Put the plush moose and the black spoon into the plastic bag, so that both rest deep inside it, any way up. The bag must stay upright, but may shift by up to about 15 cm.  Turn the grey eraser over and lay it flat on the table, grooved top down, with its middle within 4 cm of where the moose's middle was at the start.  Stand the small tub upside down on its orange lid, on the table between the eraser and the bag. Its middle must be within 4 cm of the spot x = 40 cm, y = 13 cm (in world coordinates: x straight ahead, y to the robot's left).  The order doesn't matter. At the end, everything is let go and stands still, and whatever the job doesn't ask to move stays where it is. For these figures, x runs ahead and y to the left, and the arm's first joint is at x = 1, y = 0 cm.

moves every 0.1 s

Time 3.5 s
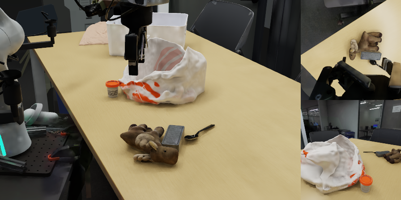C524 R493583485500600501515499599087e380494520

R506505504500496500460
R512509508500493500460
R522517515500487500460
R531524520500483500467
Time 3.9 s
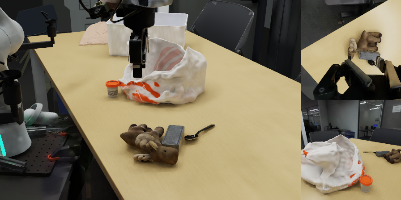C524 R495586487500600501508499600060e382494519

R536528524500480500477
R539529525500479500487
R540529524501479500500
R541527523501479500500
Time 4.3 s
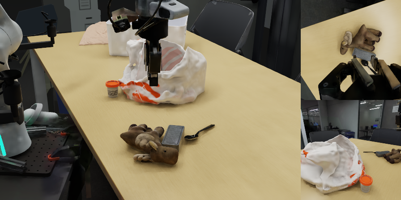C524 R504594494500600500488500599041e391494518

R541527522501479500500
R541527522501479500500
R541528522501479500500
R541529522501479500500
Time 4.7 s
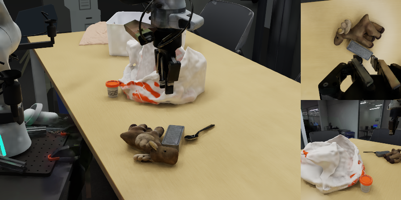C524 R513603501500600499467501595041e402495519

R540531521501479500500
R540532521501479500500
R539533521501479500500
R539534521501479500500
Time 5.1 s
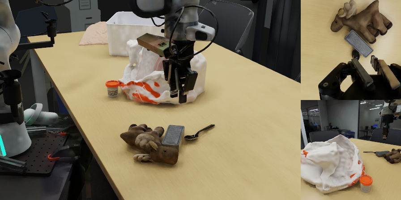C524 R522612507500600499449501586041e414497519

R539534520501479500500
R537533519502480500500
R530525514502485500500
R527522512502487499500
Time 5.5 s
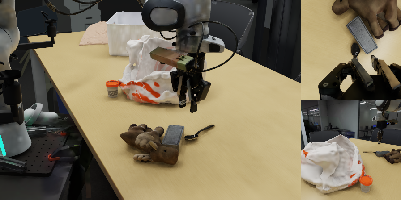C524 R529622512499600499434500575041e424501520

R524519511501488499500
R522517511501489499500
R520515511501490499500
R518511508501492499500
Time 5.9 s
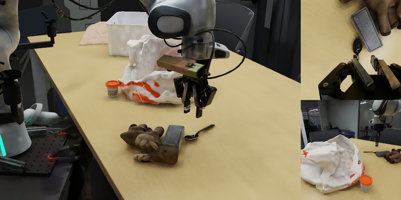C524 R533627514499600499427500568041e429504521

R516509507501493499500
R515508506501494499500
R515507506501494499500
R514508506501495499500
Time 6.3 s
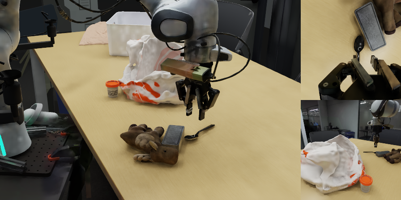C524 R535629515499600499424500564041e432505521

R514508506501495499500
R514508506501495499500
R512505505501496499500
R511503504501497499500
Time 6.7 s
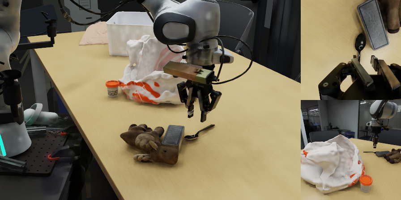C524 R536631516499600499422500562041e434506521

R510501503
R509500502
R508500502
R508500502
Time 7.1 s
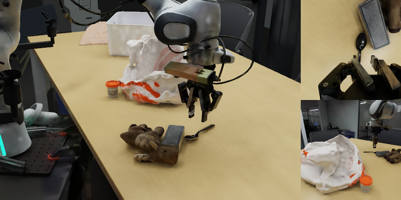C524 R537631516499600499421500561041e434507521

R507501502
R505501502
R503501502
hold
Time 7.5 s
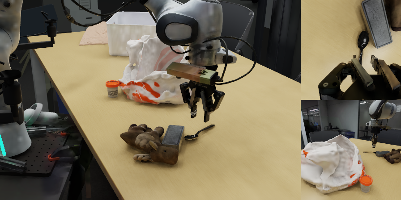C524 R539632517500600500420500561041e435507521

hold
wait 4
R498506500500501500500
R498513500500502500500
R497520500
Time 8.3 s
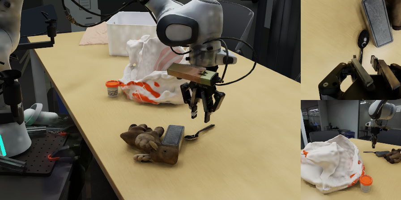C524 R539633517500600500421500561041e436508521

R496524500500503500500
R496523500
R496520500
R496514500
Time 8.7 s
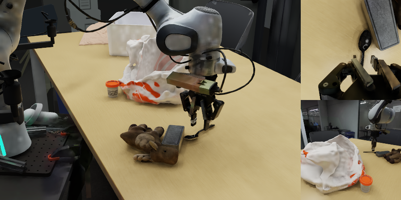C524 R539639517500600500421500561041e439510521

R496511500
R496510500
R496510500
R496511500
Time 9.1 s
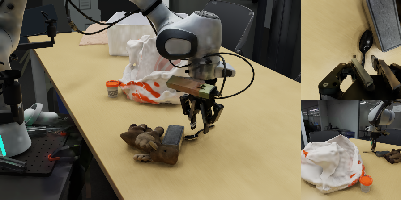C524 R539642517500600500421500561041e440511521

R496509500
R496506500
R497503500
R497502500
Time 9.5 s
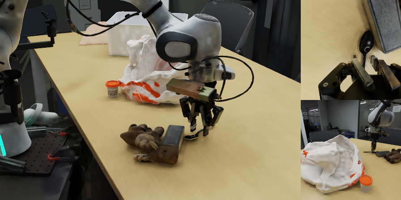C524 R539644517500600500421500561041e441512521

R497501500
R497501500
R498500500
hold
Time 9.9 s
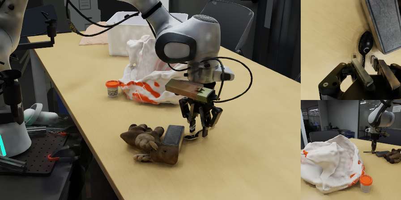C524 R538644517500600500422500563041e441512521

hold
R499498500
R499498500
R499498500
R499498500
R499498500
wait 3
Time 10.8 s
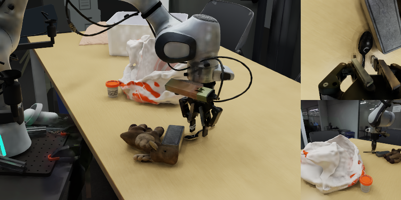C524 R538644517500600500422500563041e441511521

hold
hold
hold
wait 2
R500500500500500501460
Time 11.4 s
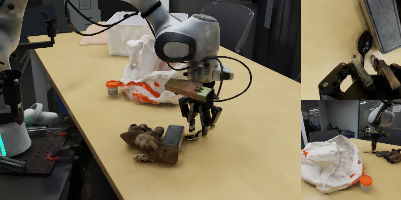C524 R538644517500600500422500563039e440511521

R500500500500500501460
R500500500500500501461
R500500499500500501472
R500500499500500501481
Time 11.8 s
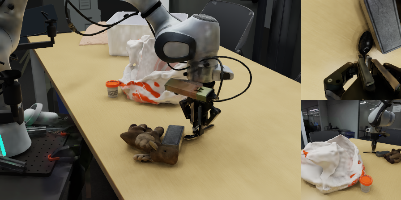C524 R538644518500600500422500563016e440511521

R500499499500500501483
R500485499500500501483
R500471499500500500483
R501448502
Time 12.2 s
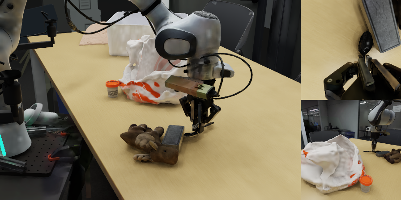C524 R538640518499600500422499563016e438510521

R500431504500501500490
R497421511500503500490
R495418516500504500490
R493424523499505499490
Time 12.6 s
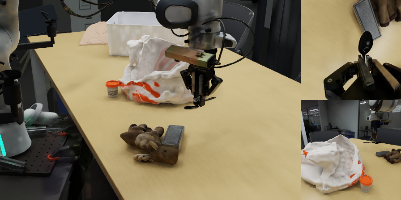C524 R537617520499600501424499565016e429503522

R492431528499505500490
R491442531499505500490
R492450531500505500490
R493458529500505500490
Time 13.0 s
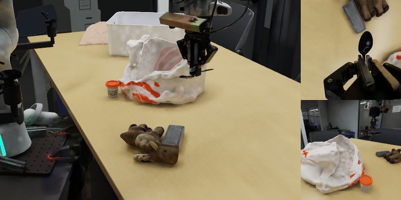C524 R534598529500600500428500569016e419499523

R494462528500506500490
R494466530500506500490
R494469533499506500490
R493473538499505500490
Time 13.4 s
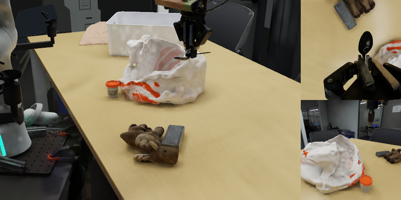C524 R531588539500600500432500574016e415497524

R493477541500505500490
R492482543500505500490
R491486543500506500490
R491490544500506500490
